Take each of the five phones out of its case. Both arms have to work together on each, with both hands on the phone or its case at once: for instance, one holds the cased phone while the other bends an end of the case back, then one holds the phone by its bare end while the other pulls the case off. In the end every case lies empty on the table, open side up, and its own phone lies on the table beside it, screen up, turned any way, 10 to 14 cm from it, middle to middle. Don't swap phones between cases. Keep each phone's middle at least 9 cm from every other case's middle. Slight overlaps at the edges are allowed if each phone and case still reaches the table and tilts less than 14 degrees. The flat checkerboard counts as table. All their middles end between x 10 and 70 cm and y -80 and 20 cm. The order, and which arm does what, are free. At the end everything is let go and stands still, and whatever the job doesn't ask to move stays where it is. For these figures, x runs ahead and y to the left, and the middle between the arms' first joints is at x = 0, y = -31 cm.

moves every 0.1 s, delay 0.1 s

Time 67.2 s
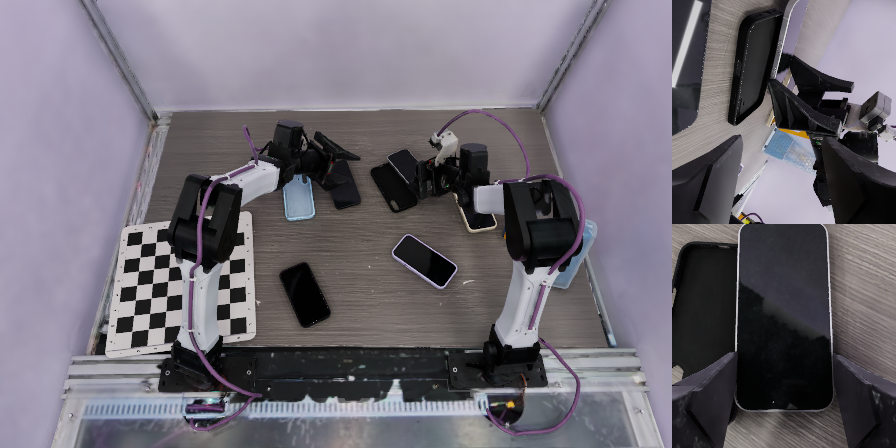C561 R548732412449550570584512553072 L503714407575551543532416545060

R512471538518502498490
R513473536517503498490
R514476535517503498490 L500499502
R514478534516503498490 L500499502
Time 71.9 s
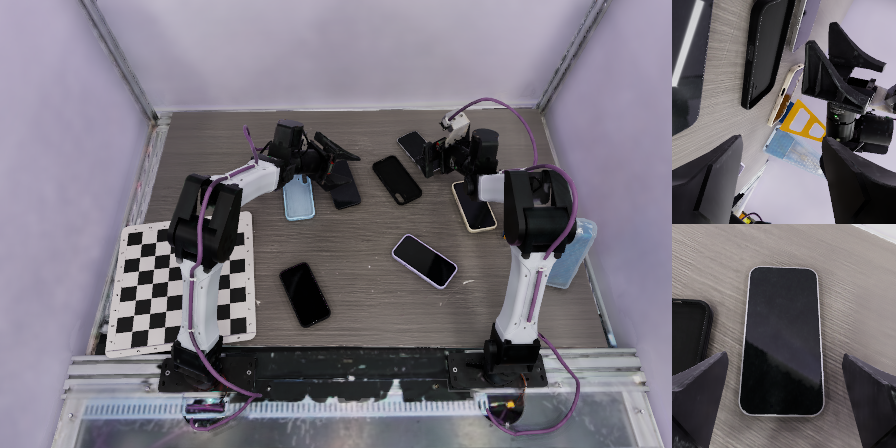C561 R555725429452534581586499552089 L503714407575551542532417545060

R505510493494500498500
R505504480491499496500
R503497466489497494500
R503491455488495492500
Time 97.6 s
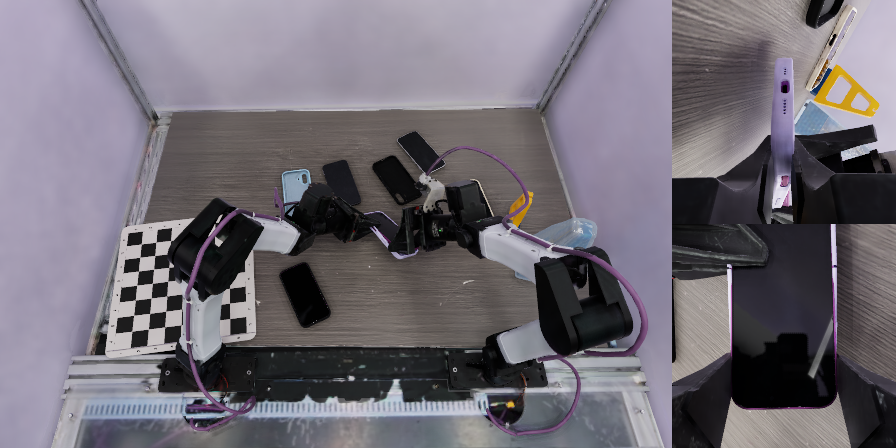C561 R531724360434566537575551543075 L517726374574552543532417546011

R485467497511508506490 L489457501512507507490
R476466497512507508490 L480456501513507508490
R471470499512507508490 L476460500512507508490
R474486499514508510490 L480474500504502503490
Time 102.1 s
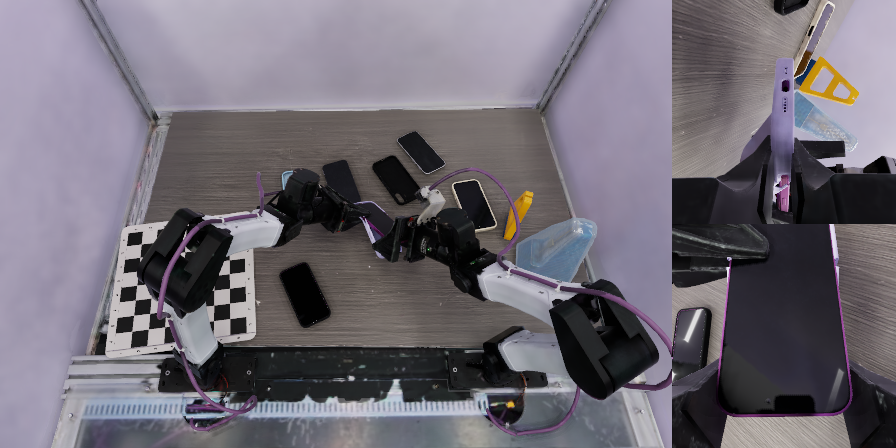C561 R522717358435545561575550543075 L510714374573553543532417546011

R500502498 L501498500
R500502498 L501498500
R500502498 L501498500
R500502498
R500502498
R500502498
R501499499
R502497500
R502494502
R503492503
R503493503499500500515
R503493503500501500515
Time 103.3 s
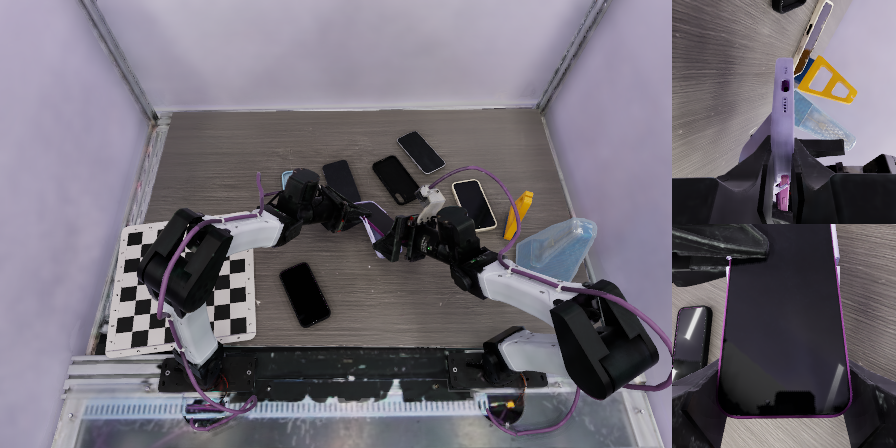C561 R522716358434546559575550543075 L511713374574552543531417546011

R502494503500501500514
R503489510504504501500 L495512502499498505490
R504486515506506501500 L489528503495496509490
R505485518507507501500 L488532502494496510490
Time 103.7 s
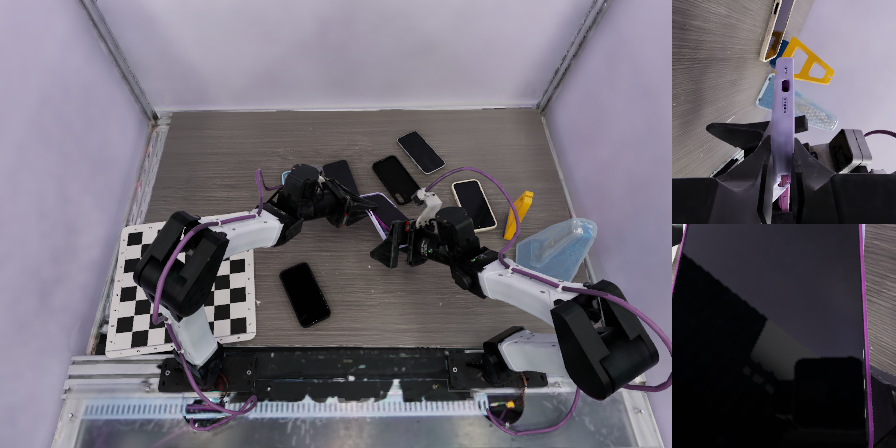C561 R521719354432551553573553544089 L514705374580543543525412540011

R505485518507507501500 L488531502494496510490
R504485517507507501500 L489530501494496510490
R502485515507505502500 L492527500495497508490
R502482514506504502500 L494523499495498506490
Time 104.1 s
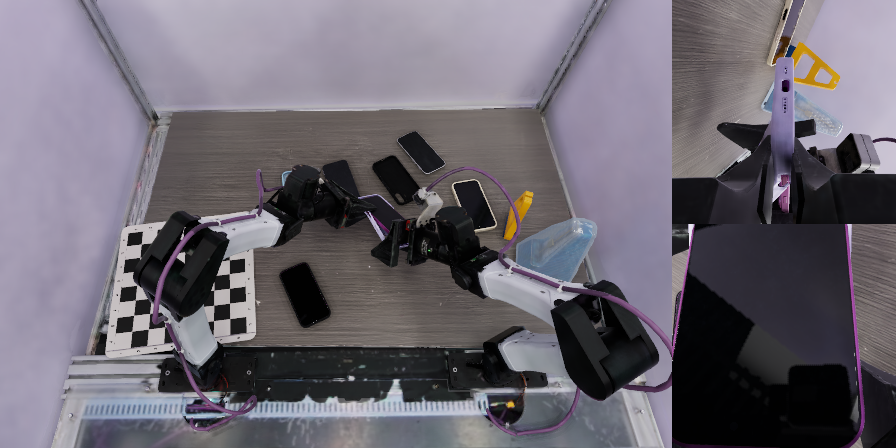C561 R522718355434551555575551543089 L513707374577546544528414542011

R502481512504502502500 L496516499497499504490
R502484509500499500500 L497509499
R502491503496496498500 L499502499
R502499498492493496500
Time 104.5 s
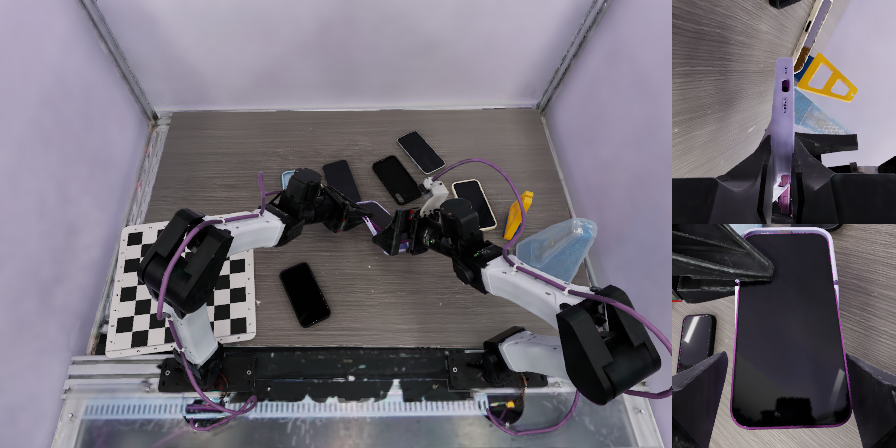C561 R523710361436545562576549543089 L512713374574552543532417546011

R501506492489491495500
R500510489487489494500
R500512488485489493500
R500512487485488493500
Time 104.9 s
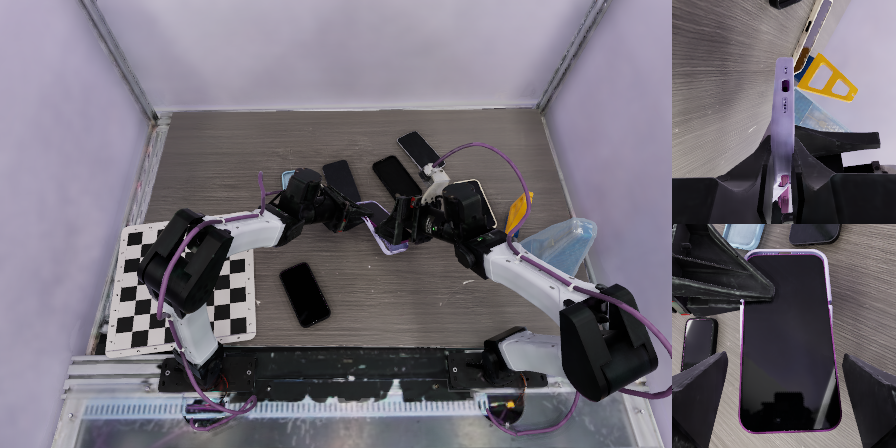C561 R524708363435550558576549543089 L512713374574552543532417546011

R501511487485488494500
R501511486485488494500
R501512485485488494500 L500498500
R500512484487490496500 L500497500
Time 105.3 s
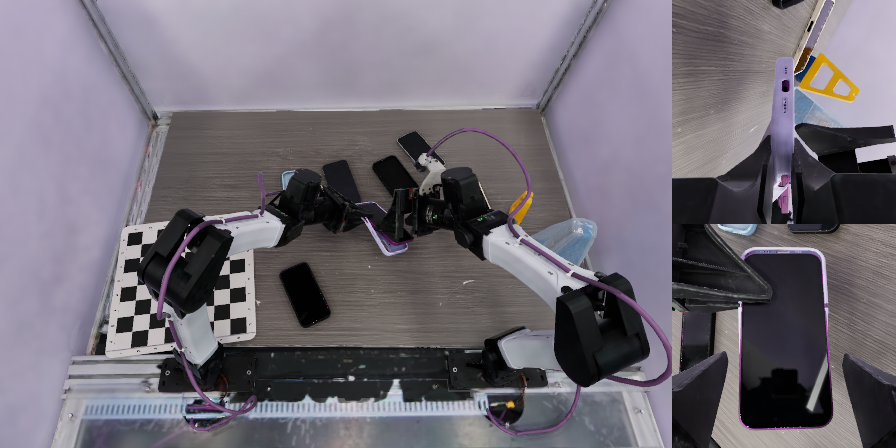C561 R525707365435559548576547545089 L512713373574552543532417546011

R499513483490492498500 L501497501
R499513483491494499500 L500498500
R498512485493495500500 L500498500
R498510487493495500500
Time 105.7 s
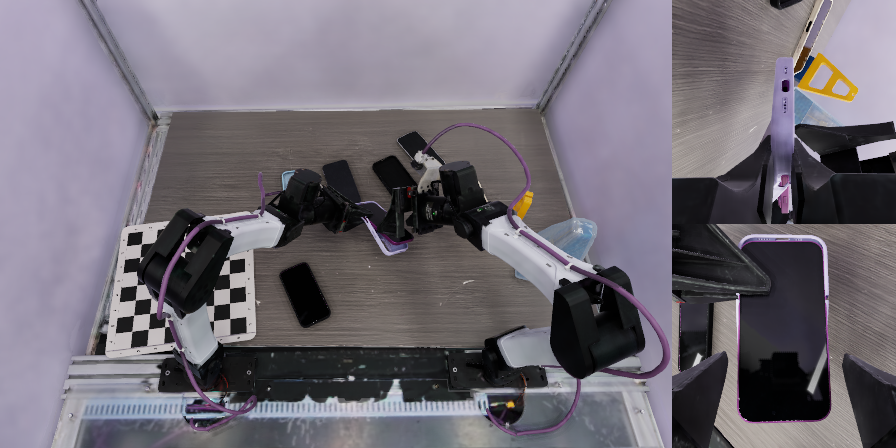C561 R525708363435562543576548545089 L512713374574552543532417545011

R498509490495496500500
R499507492496497500500
R499503496
R499501498
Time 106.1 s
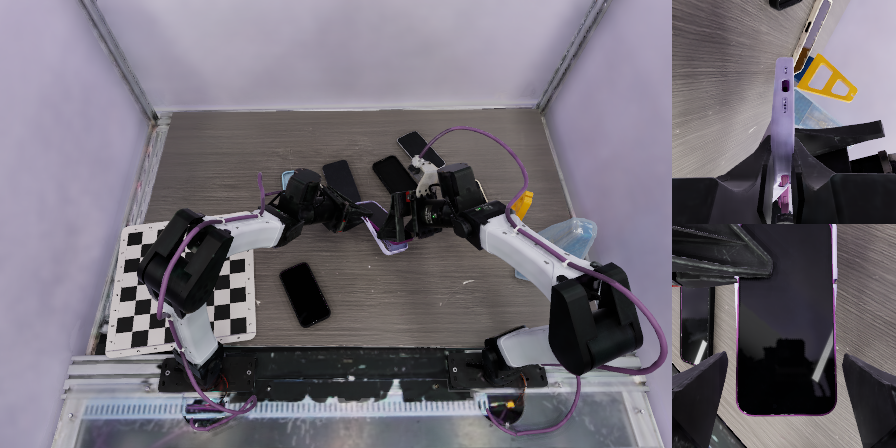C561 R524710361433564538574550546089 L512713374574552543531417545011

hold
hold
hold
hold
R501501501500501500469
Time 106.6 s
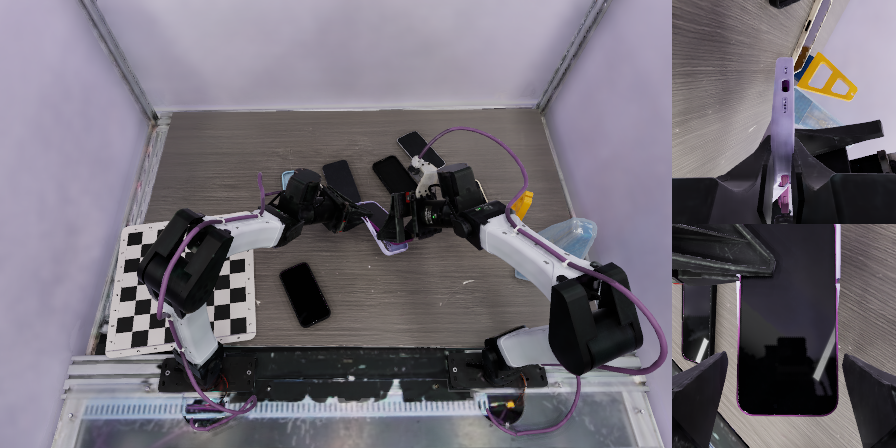C561 R524710360433564538574550546089 L512713373574551543531417545011

R501501501500501500469
R501501501500501500476
R500500501500501500487
R500500500500501500487
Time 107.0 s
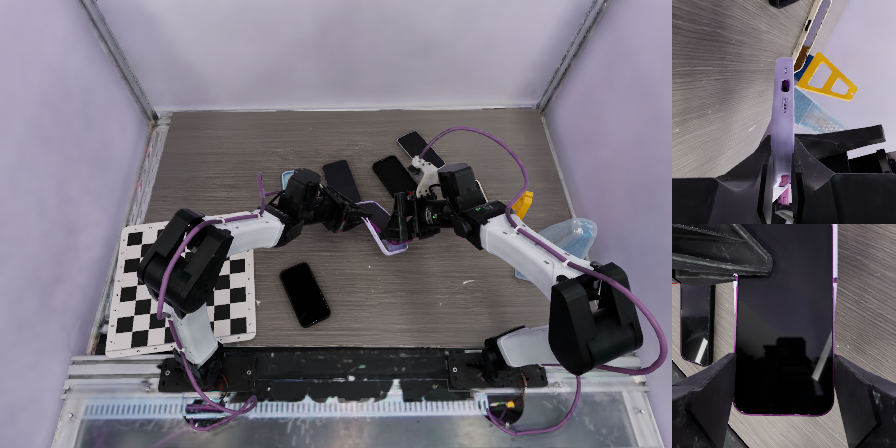C561 R525710361433564538574550545072 L512713373574551543531417545011

R500500501500501500487
R506507501 L506506501
R511514502 L512513501499501500490
R513521502 L514521502
R514526501 L514526504
R512524502499501498490 L513524504
R509519503 L510518505
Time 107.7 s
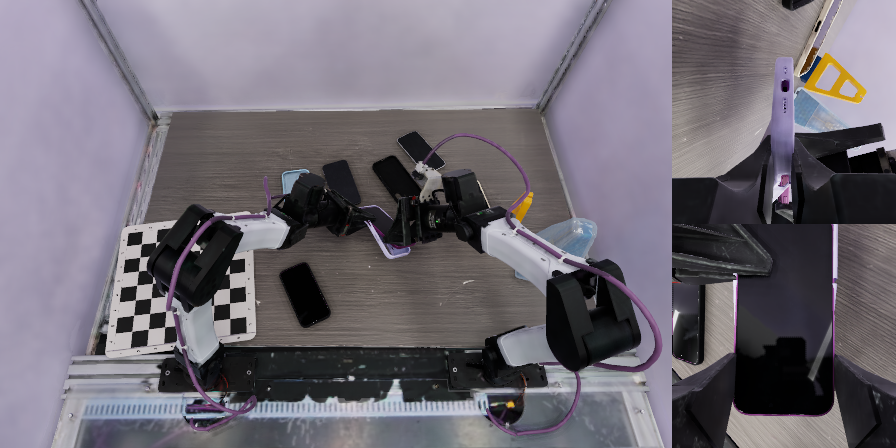C561 R527715360433564537573551545072 L514718373575552541532417546011

R507515503 L508514506
R506514503 L506513505501499499490
R505514502 L506513504
R505514501 L505514503
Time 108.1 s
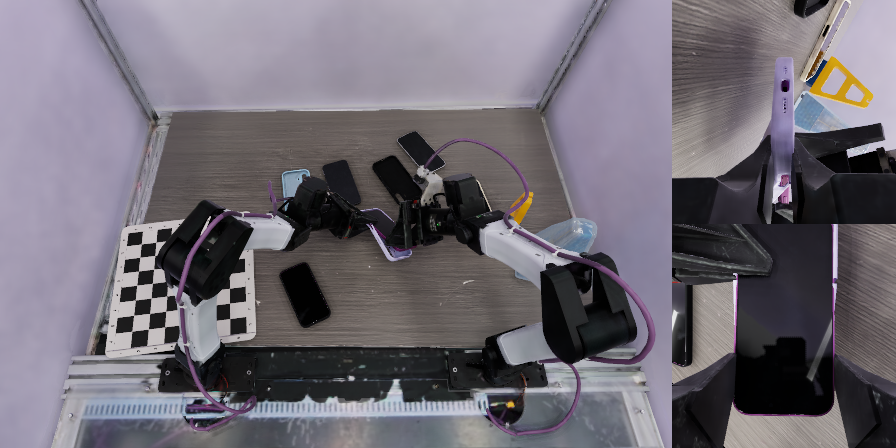C561 R528719361433564538574551545072 L515722374575552541532417546011

R504514500500501498490 L505514503
R504513500 L505514502
R504511500 L504511502
R503508499 L504508502
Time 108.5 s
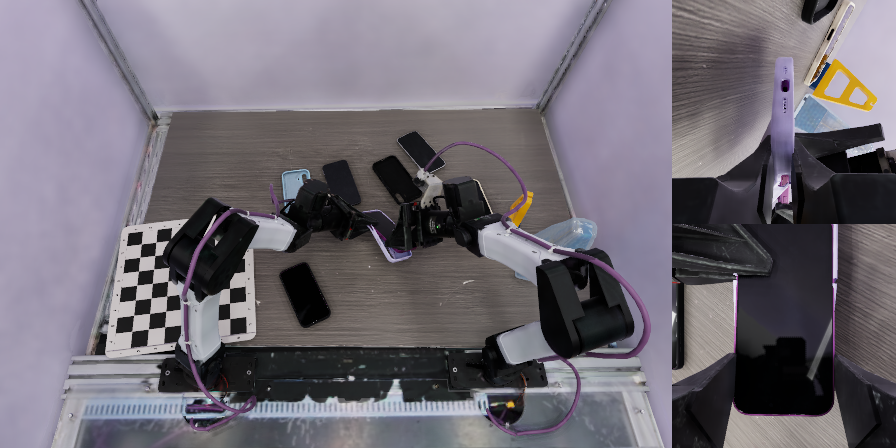C561 R529722361433564538574550545072 L516725374575551541532417546011

R503506499 L503506501
R503505499 L503505501
R503505499 L503505501
R503505499 L503505501
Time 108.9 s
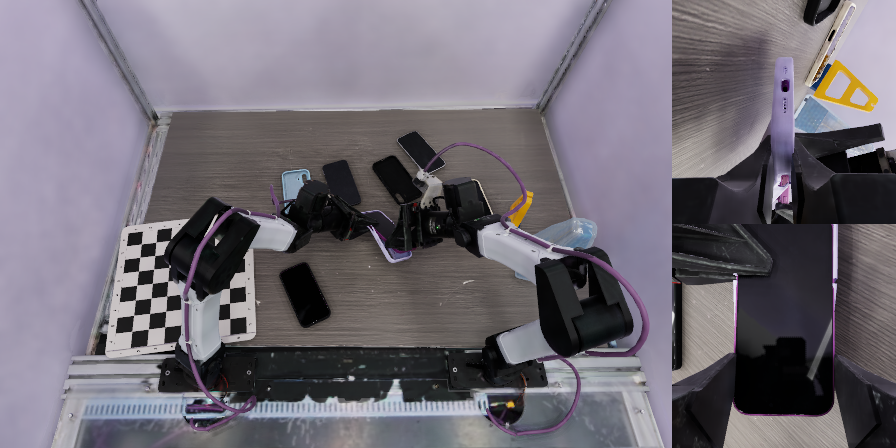C561 R529722361433564538574550545072 L516725374575551541532417546011

R503505499 L503505501
R502504499 L503505501
R501503499 L502503501
hold
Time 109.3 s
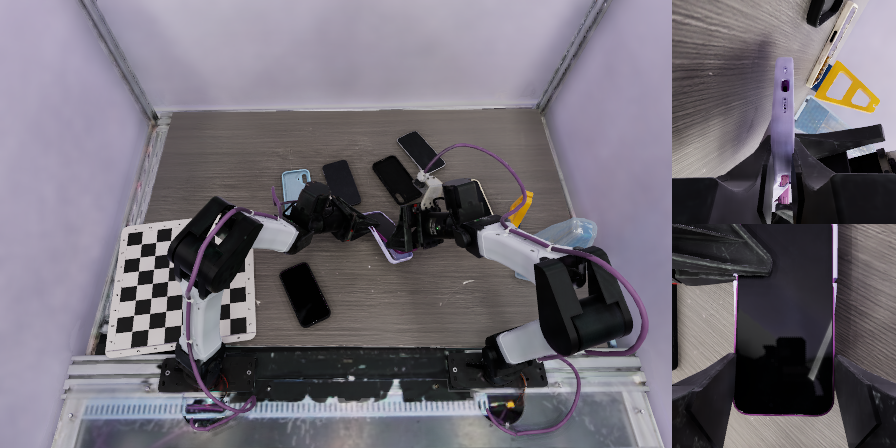C561 R529723361435565539575550544072 L516726374575551541531417546011

hold
hold
hold
L499499501500500500525
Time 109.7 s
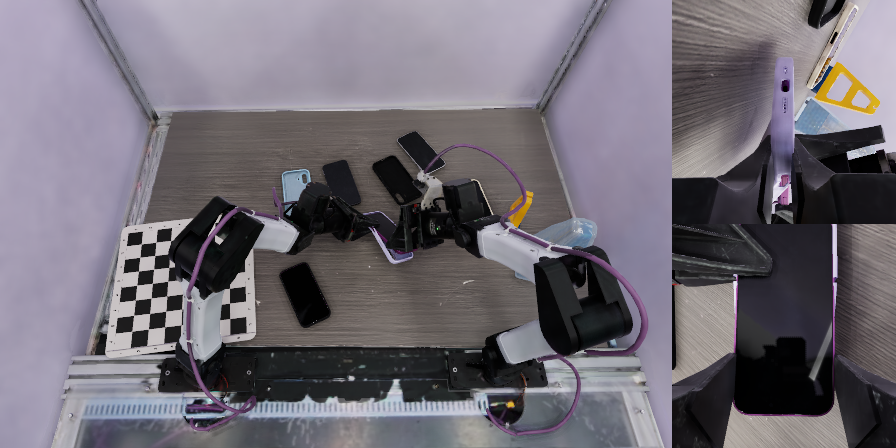C561 R529723361435565539575549544072 L517726374575551542531417546011

L499499501500500500525
L499499501500500500523
hold
R499498500 L499502499
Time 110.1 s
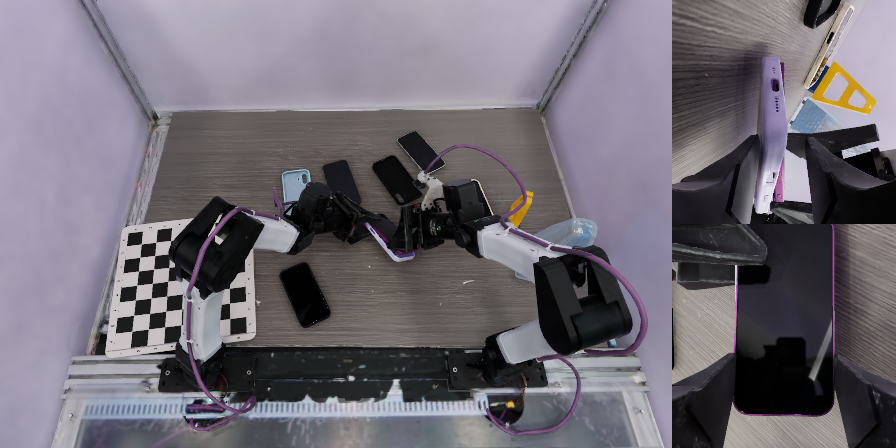C561 R530724361435566539576549543072 L517726375575550542530416546035

R499498500 L499502499
R499498500 L499502499
R499498500 L499502499
R499498500 L499502499
R502497496 L490499495
R505496493 L482495490
R506496491 L471491482
R506494489 L463484476
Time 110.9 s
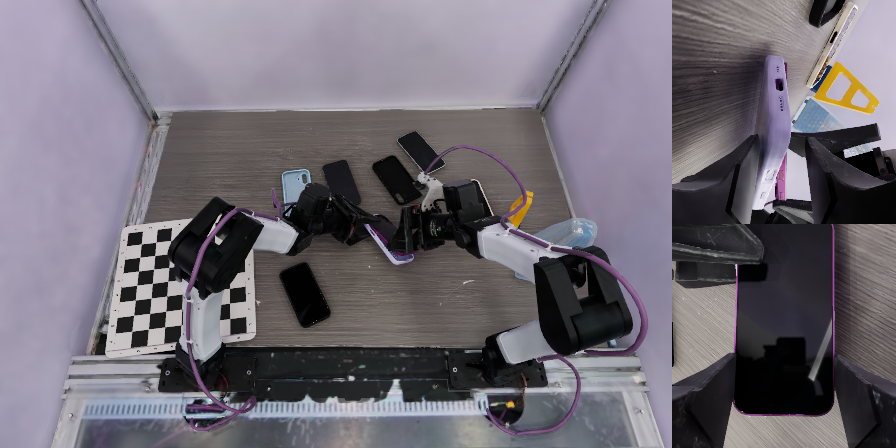C561 R530724360435566538576549543072 L515726373575551542531417546035

R506494490 L459480475
R503480495509500496490 L459470478502500501500
R502468499516500491490 L460463481502499503500
R510470505519501489490 L460465485501499505500
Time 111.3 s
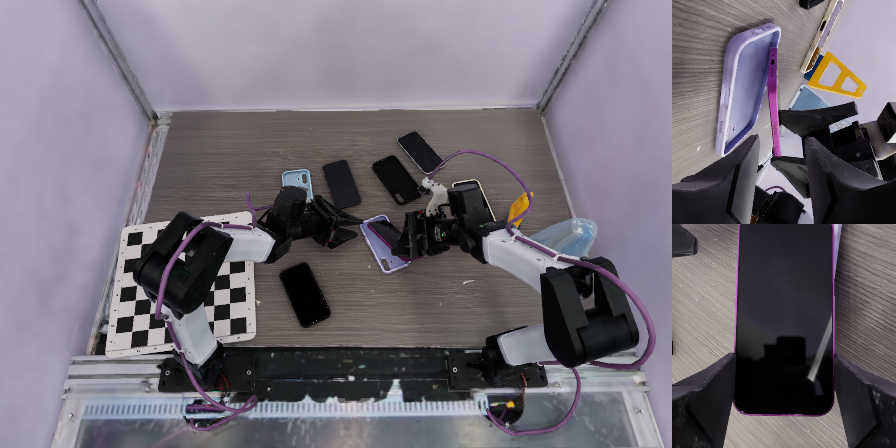C561 R533723357437568538577548542072 L504717369575549545528415544035

R518478510520500488490 L459470488501499506500
R525491514517502488490 L461486488498499507500
R531503514516502487490 L459498488496499508525
R533507514516502487490 L459499488496499508525
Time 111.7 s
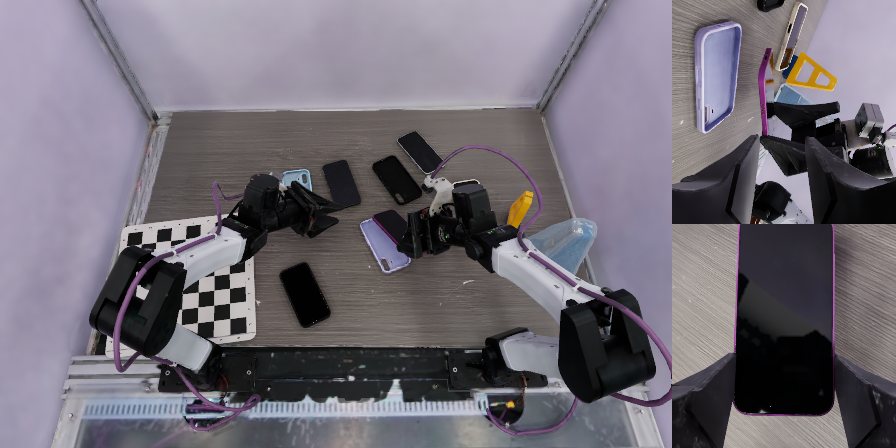C561 R536718357443567548580533549072 L493702369572546552527412539038

R531504515517501488490 L460498489496500507519
R529500520520501489490 L458497490497500506500
R527497523523500489490 L460498490498500505500
R525496523523500490490 L462498492499501505500
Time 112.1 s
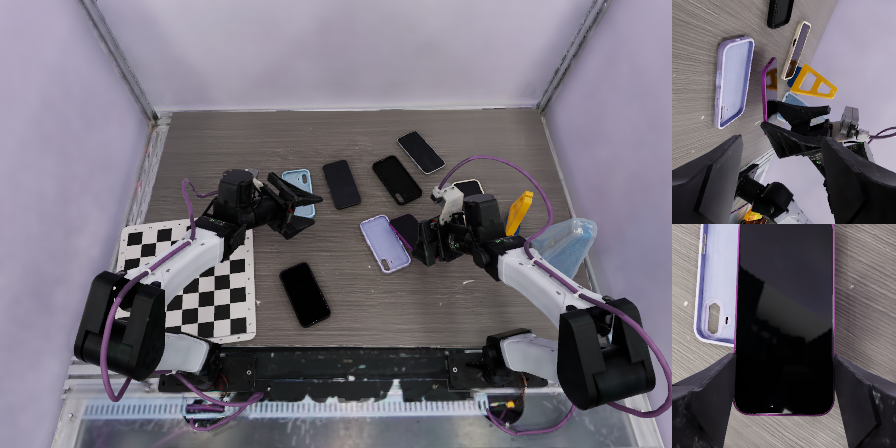C561 R546723357452569554584520550072 L480699369567549556530413540059

R518492522520500492490 L474498491499502504500
R515492523517500494490 L480501491499503503500
R512492523516500496490 L483501492499503502500
R513494521514500497490 L483500495
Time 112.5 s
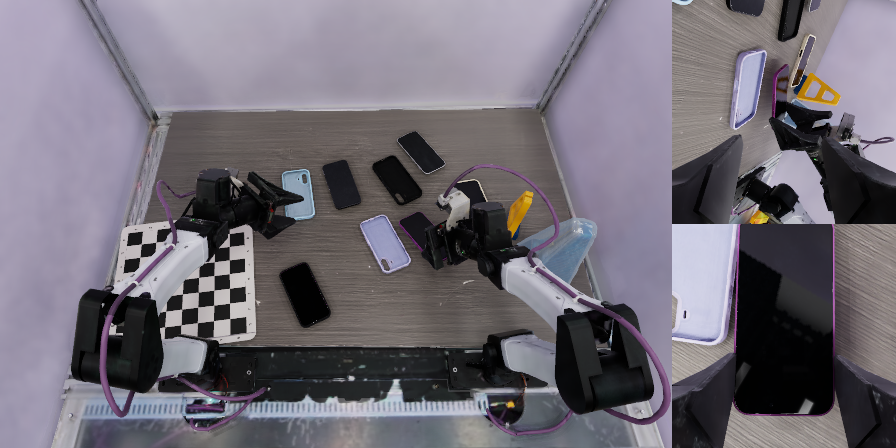C561 R552726359456567560585509552072 L471698369564551558532414540059

R512497518512500498490 L483499496500502501500
R508497516510499498490 L488499495
R505495515510498499490 L491498495500503501500
R502494514510498500490 L492497495
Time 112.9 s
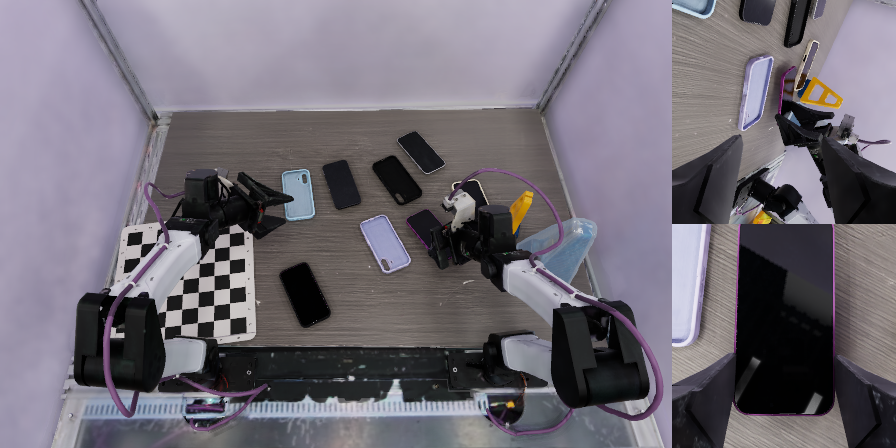C561 R556729361460566564586504550072 L465699369563552558533415541059

R502494514509498500490 L491496496501502501500
R503494514509499500490 L491495496
R502493513509498500490 L493495497
R501491512508498501490 L496495496
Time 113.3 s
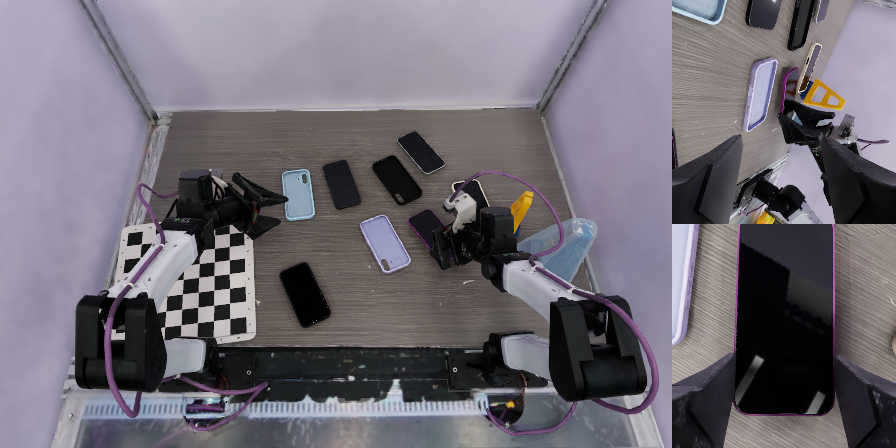C561 R558730362460565565586502551072 L462699370562552559533415540059

R499490512508498501490 L499496496
R497489512507498501490 L500496496
R497490511507498501490 L501496496
R497489511507499501490 L500496496
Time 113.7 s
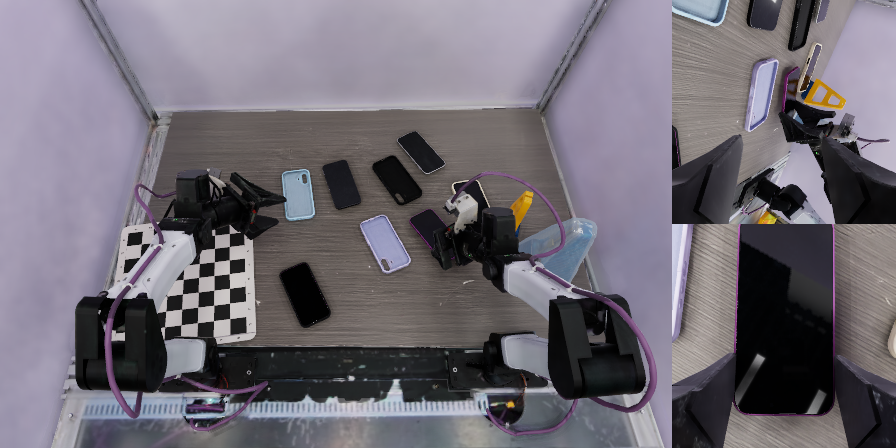C561 R558730362460564565586502551072 L462699369562552559534415540059

R498490511507499501490 L500496497
R498492508505499501490 L500497498
R499495505503500501490 L500498499
R499498502
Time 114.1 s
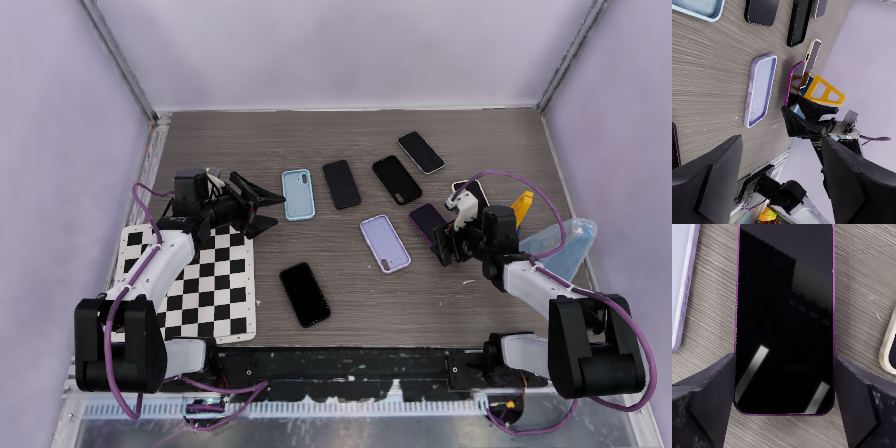C561 R557728365459561568585500552072 L461698369563551558534414539059

hold
hold
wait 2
R501509499
R501517499
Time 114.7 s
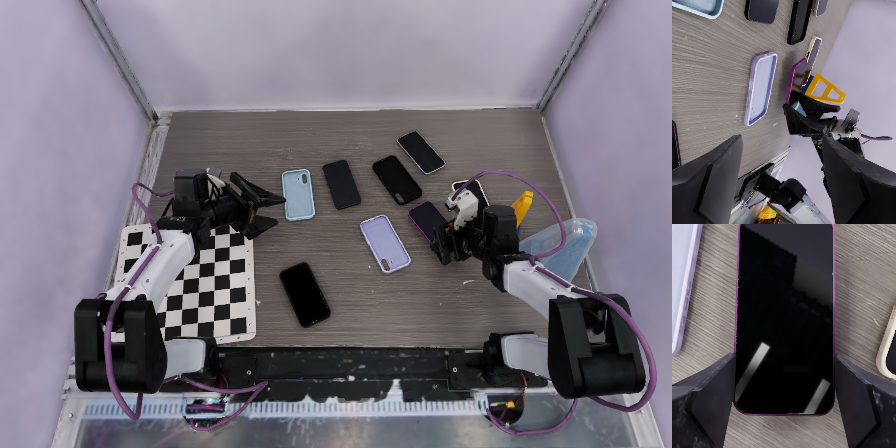C561 R557728365458560569585499552072 L462698368564552557534415539059

R501519499500500500518
R500517499500500500518
R500506502502500500517
R500503500
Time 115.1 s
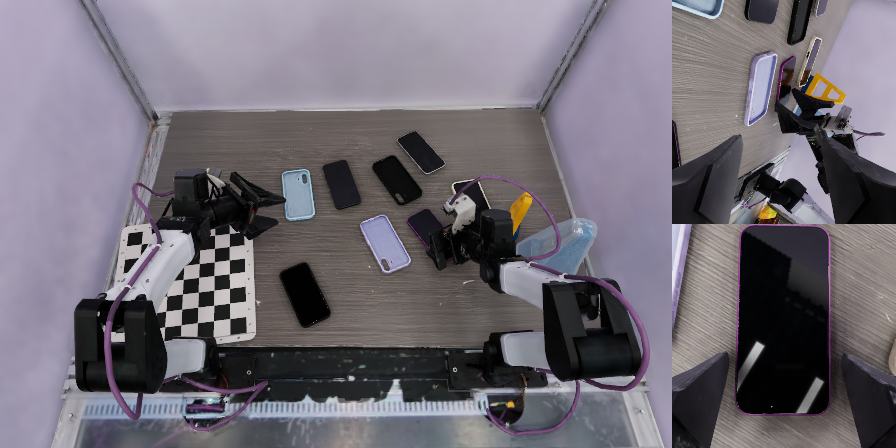C561 R557732365458559569585500552088 L462698368564552557534415539059

R501495495
R501486492497501499500
R508477500491504498500
R514470511487507496500
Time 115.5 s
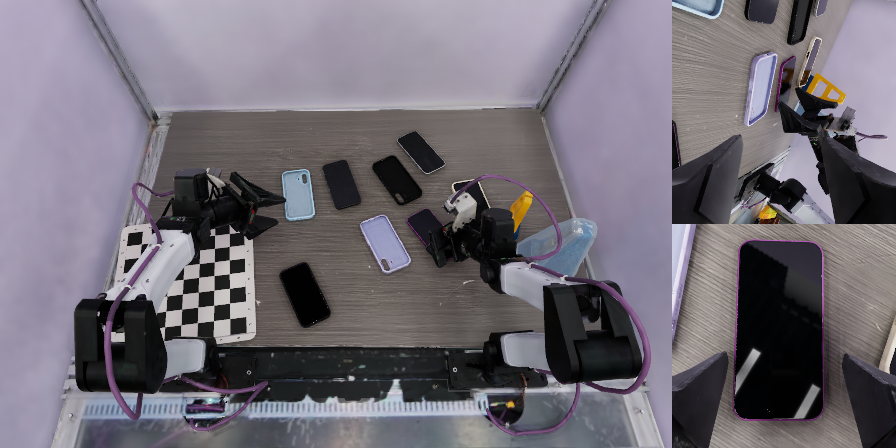C561 R557728366458557571585498552089 L462698368564552557534415539059

R517476515484509495500
R523491514480511494500
R527508510475512493500
R528513508475512493500
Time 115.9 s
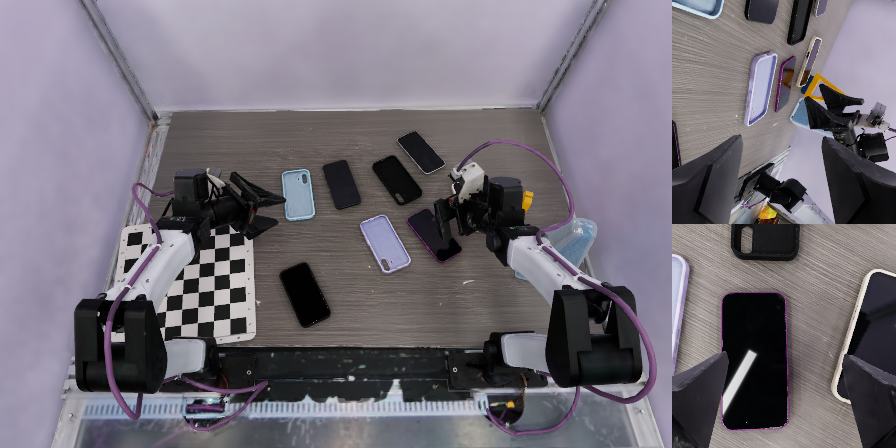C561 R560716376463560570588498548089 L462698368564552557534415539059

R530509514476513493500
R531506516478512493500
R528506514479511493500
R530510515479512493500
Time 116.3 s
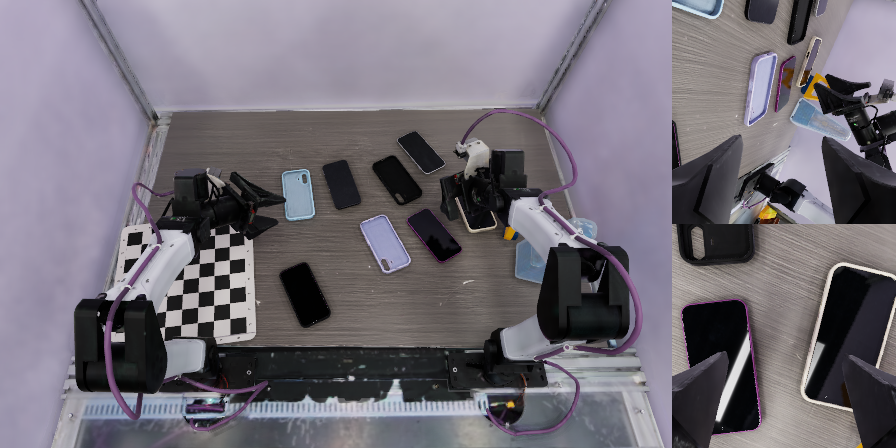C561 R568716388473573563592501539089 L462698368564552557534415539059

R528512510478512493500
R527512509479512494500
R521511501482510495500
R518513495484509495500
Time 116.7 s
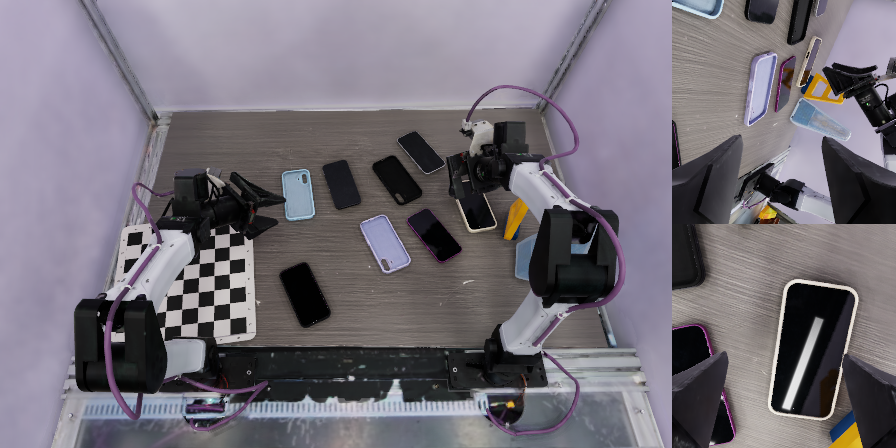C561 R574718397481581555595501531089 L462698368564552557534415539060

R515515492485508496500
R513515495486507496500
R512514495487507496500
R512512493488507496500
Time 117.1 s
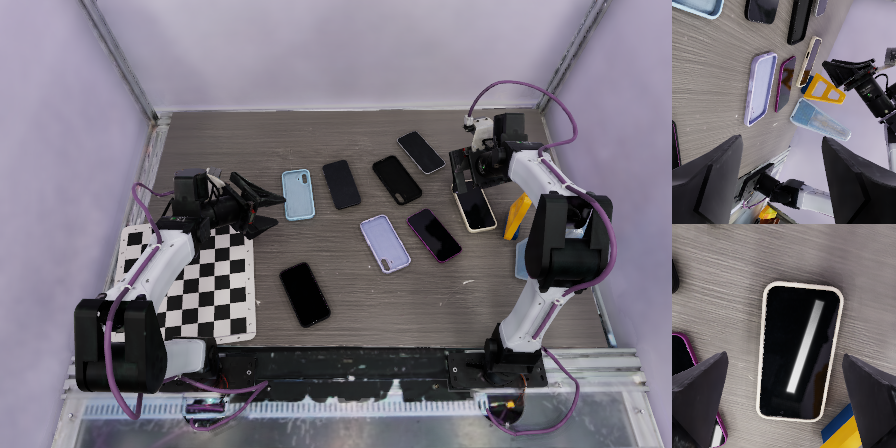C561 R577721399485585550596501527089 L462698368564552557534414539060

R511510493489507496500
R511509493489506497500
R511509493489506497500
R510509492489506497500
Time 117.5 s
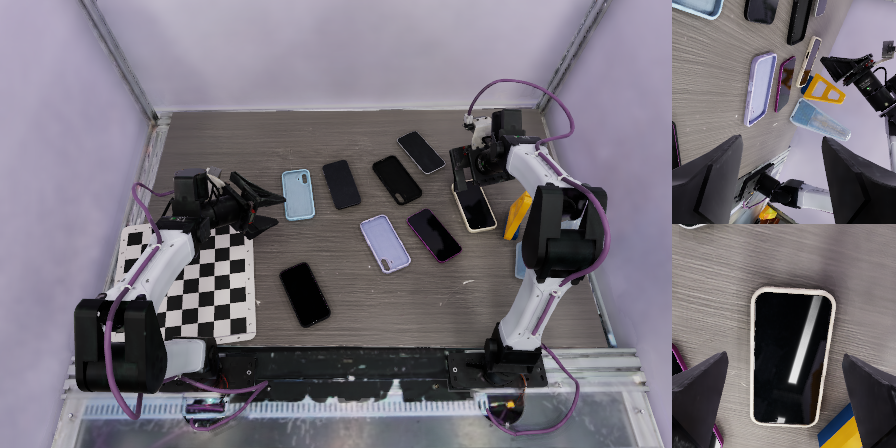C561 R578723401487587547597501525089 L462698368564551557534414539060

R508507490490505497500
R506505488491505497500
R505503487492504497500
R505503487493504498500
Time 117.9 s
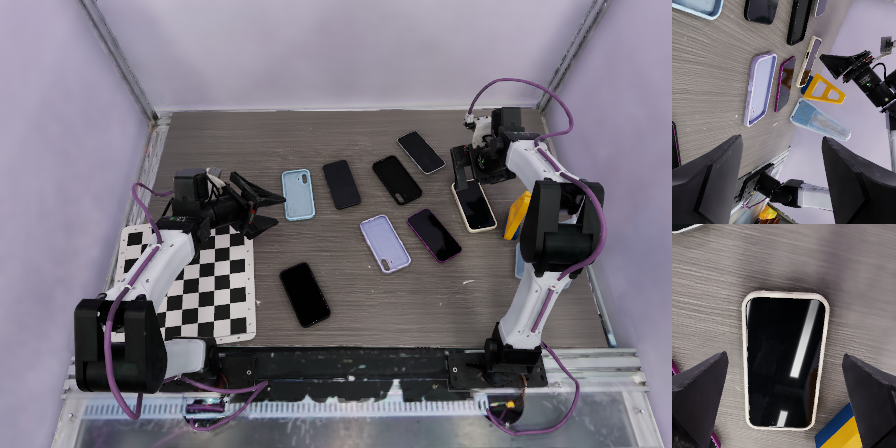C561 R580724402489589545597500523089 L462698369564551558534414539060

R505502488493503498500
R505502488493503498500
R504502489494503498500
R503503490495502499500
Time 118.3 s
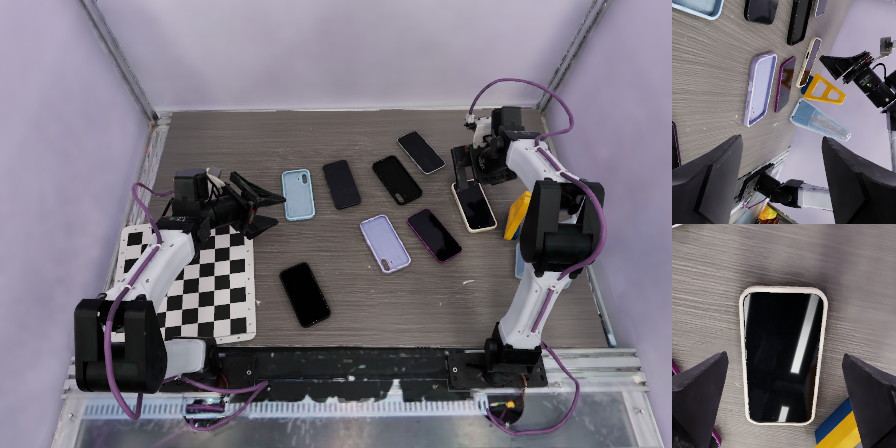C561 R580724401491590543598500522089 L462698369564551558534414539060

R502504492496501499500
R500503495
R500502498
hold
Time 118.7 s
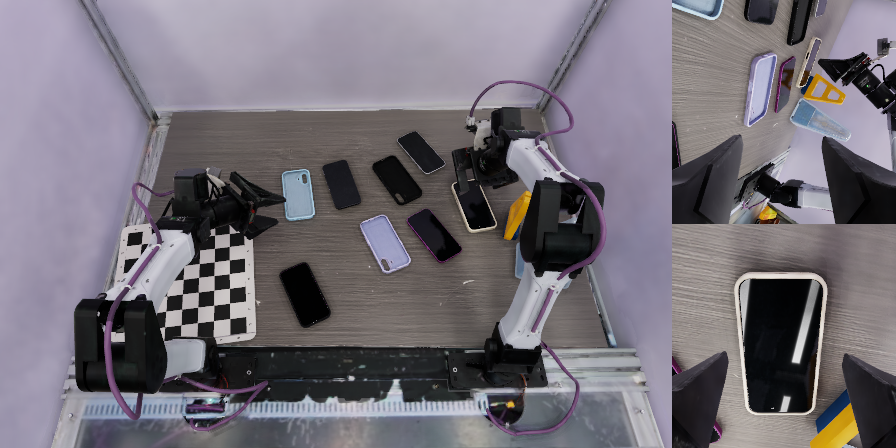C561 R581724399492592540598500520089 L462698369563552558534414539060

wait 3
R498508502
R496515502501501500500
R496516502
R498519500
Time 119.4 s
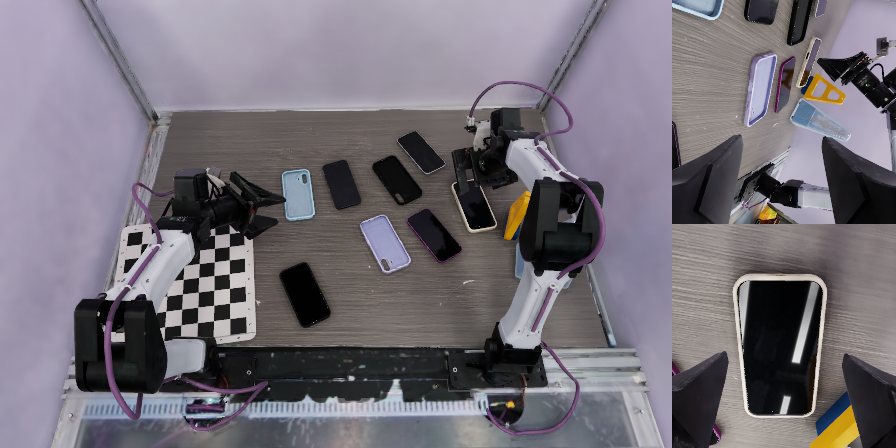C561 R581725399493591540598499520089 L462698369563552558534414539060

R497519498
R497516498
R497516498
R497515498
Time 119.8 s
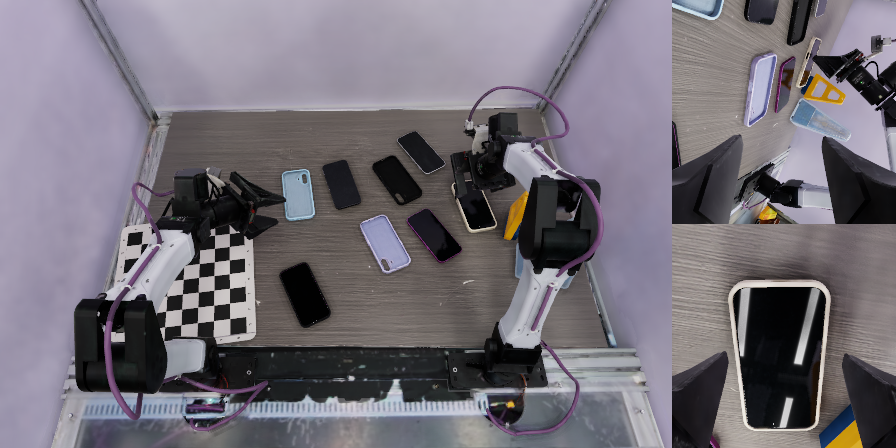C561 R581729399493591540598500519089 L461698369563552558534414539060

R497516498
R497516497
R497516497
R497515497
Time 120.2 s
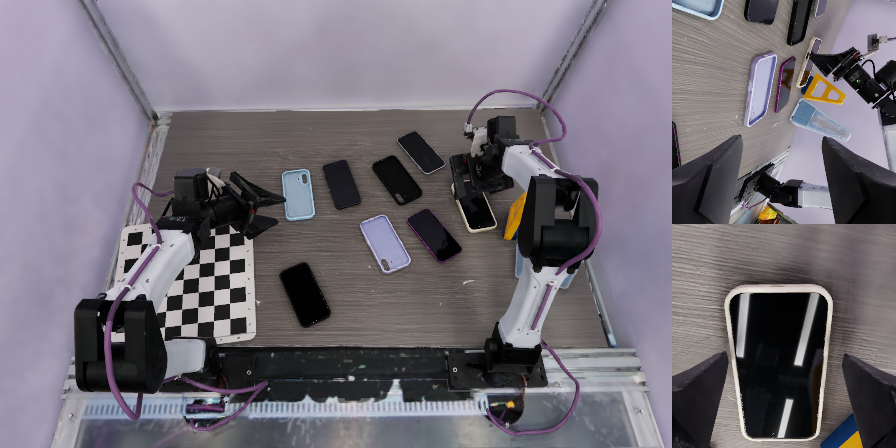C561 R581732400493591540598500519089 L461698369563552558534414539060

R497512497
R497510496
R497508496
R497508496
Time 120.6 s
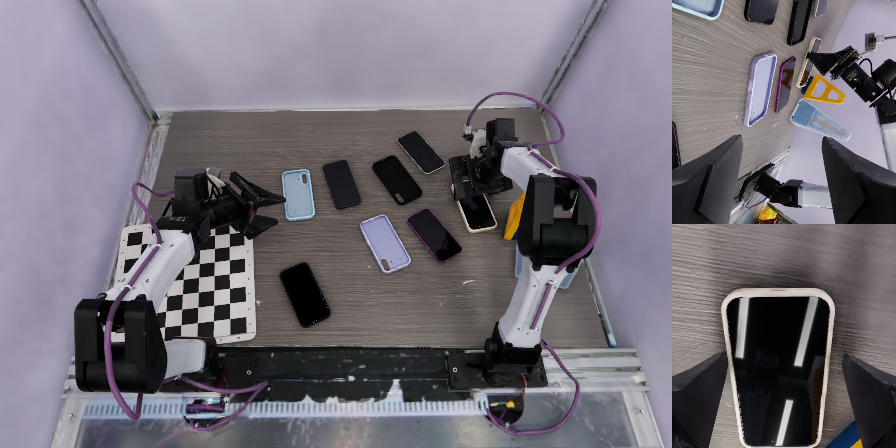C561 R581733400493591541598500519089 L461698369563552558534414539060

R497507496
R497507496
R497506496
R497504497
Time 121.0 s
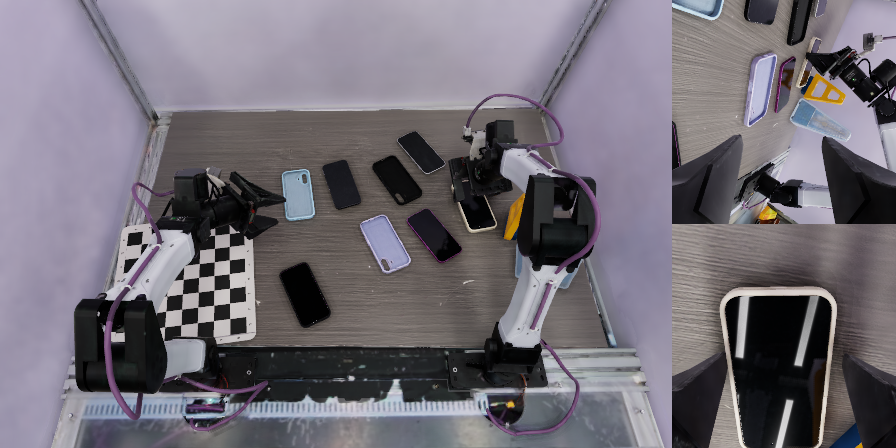C561 R581734399493591540598500518089 L461698369563552558534414539060

R497501500
R498500500
hold
hold
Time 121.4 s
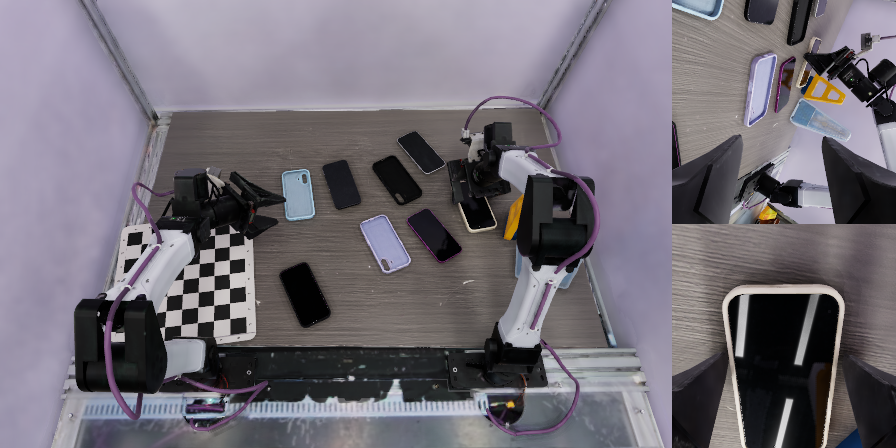C561 R580735399493591540598500519089 L461698369563552558534414539060

hold
hold
R500499500500500500469
R500499500500500500469
R500499500500500500476
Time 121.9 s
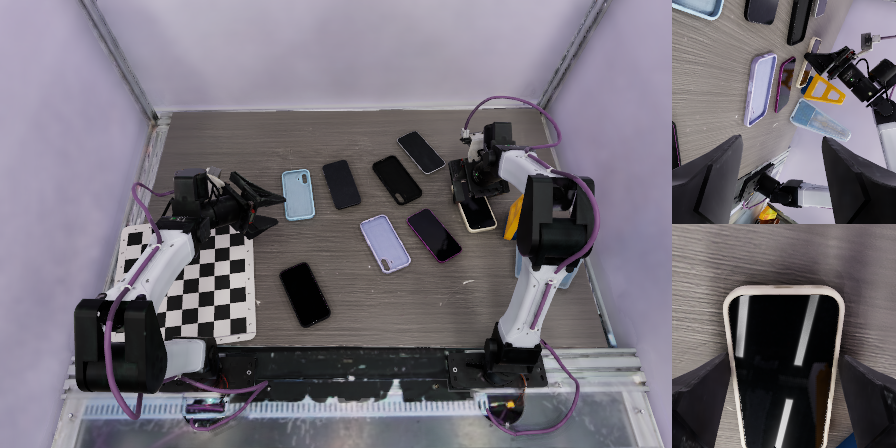C561 R580735399493591540598500519079 L461698369563552558534414539060

R500499500500500500483
R500499500500500500483
R500499500500500500483
R500498500
R500497500
R495496501
R490495502
R481495505
R473495507
